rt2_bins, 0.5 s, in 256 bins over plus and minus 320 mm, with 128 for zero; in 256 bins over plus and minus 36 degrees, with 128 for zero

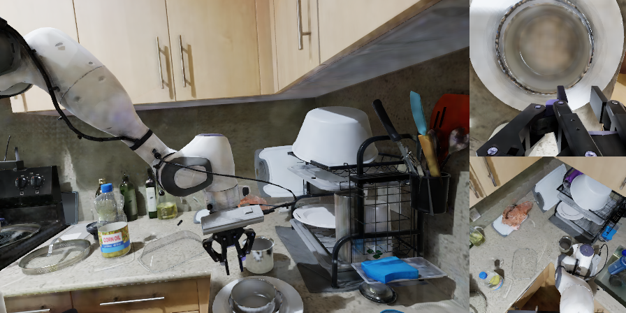R 481 -186 100, 8 -4 -100, -83 56 -9, 31. Camera 88 -642 457, 68 73 -12, 72 -69 -8

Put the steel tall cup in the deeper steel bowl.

0 161 151 133 124 125 209 166
